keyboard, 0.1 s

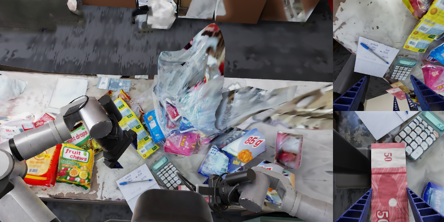R 145 1040 132, -50 87 3, 4 -1 100, 64. L -136 953 256, 21 97 -15, 56 0 83, 84. Camera 1100, 1 91 42, 100 -1 0

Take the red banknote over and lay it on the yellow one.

R> d2 f5 x10 L> a1 s1
